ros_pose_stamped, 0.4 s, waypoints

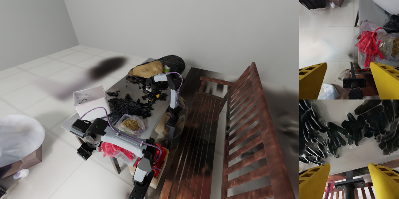R 260 -410 96, -4 1 -100, -35 -94 0, 81. L 274 351 309, 44 -2 -90, -3 -100 1, 93. Camera -168 540 950, 35 -68 -64, -89 -45 0
right_pose: {position: {x: 0.2600, y: -0.4100, z: 0.0959}, orientation: {x: -0.983, y: 0.180, z: 0.020, w: 0.003}}
right_gripper: {position: 0.0811}
left_pose: {position: {x: 0.2742, y: 0.3506, z: 0.3090}, orientation: {x: 0.974, y: -0.014, z: 0.225, w: 0.007}}
left_gripper: {position: 0.0930}

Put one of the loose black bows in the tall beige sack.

right_pose: {position: {x: 0.3154, y: -0.5602, z: 0.0709}, orientation: {x: -0.910, y: 0.414, z: 0.003, w: 0.001}}
right_gripper: {position: 0.0905}
left_pose: {position: {x: 0.2741, y: 0.3505, z: 0.3091}, orientation: {x: 0.974, y: -0.014, z: 0.225, w: 0.007}}
